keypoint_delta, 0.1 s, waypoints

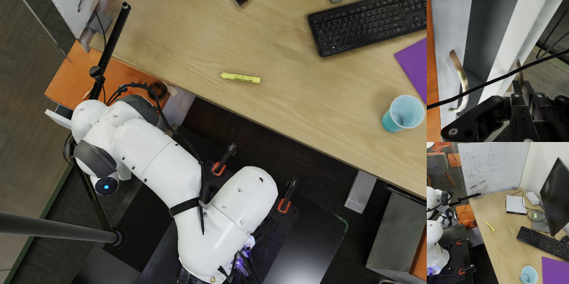R -420 1708 365, -29 80 53, -12 52 -84, 9. Camera 2156, 0 98 22, 100 0 0

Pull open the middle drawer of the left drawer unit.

R491490474492514476495503490
